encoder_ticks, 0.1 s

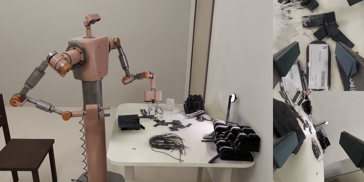R joints 51 -74 -107 -104 -15 -28 -51, 218 -163 142, 86 51 0, 20 -34 92, 70. L joints -103 -79 129 -105 -29 86 26, 455 182 44, 14 -40 -91, -94 -33 0, 60. Camera 990 -1676 917, -32 88 -34, 94 34 0
2633,1211,833,859,1875,1729,1466,70,877,1147,3519,849,1722,3022,2343,60

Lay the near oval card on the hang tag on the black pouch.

2633,1211,833,859,1875,1729,1466,70,877,1146,3521,853,1723,3021,2344,61
